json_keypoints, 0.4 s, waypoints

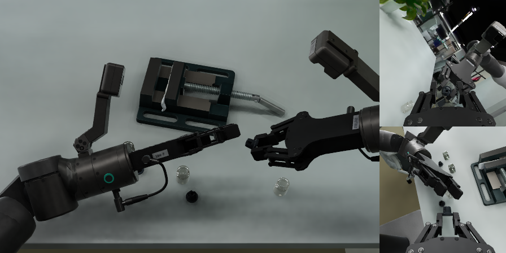R 483 -119 131, 10 82 -56, 92 -29 -26, 17. L 502 -75 139, 25 -95 18, -53 3 85, 32. Camera 155 8 735, 51 -4 -86, -1 -100 4
{"right": {"points": [470.4, -217.6, 197.4, 465.5, -113.2, 135.5, 500.1, -124.0, 125.8]}, "left": {"points": [472.6, 38.9, 116.7, 488.6, -74.6, 160.9, 516.0, -76.0, 116.4]}}

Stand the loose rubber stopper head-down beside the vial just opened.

{"right": {"points": [470.4, -217.6, 197.4, 467.7, -113.9, 134.9, 497.9, -123.3, 126.4]}, "left": {"points": [463.4, 21.8, 113.0, 479.6, -91.8, 155.9, 505.1, -93.3, 114.2]}}
